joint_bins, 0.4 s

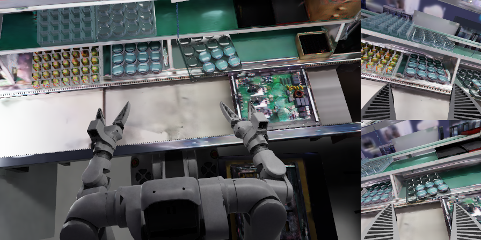R joints -128 8 34 -169 35 -51 14, 366 -275 220, 90 13 -42, 2 -97 -24, 113. L joints 124 -6 -10 -165 -20 47 -3, 408 219 201, 91 -10 -40, 1 -97 26, 119. Camera -28 -30 1252, 32 -2 -95, -10 -100 -2

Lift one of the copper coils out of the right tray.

168 119 179 145 207 79 111 237 78 150 137 144 121 169 144 253
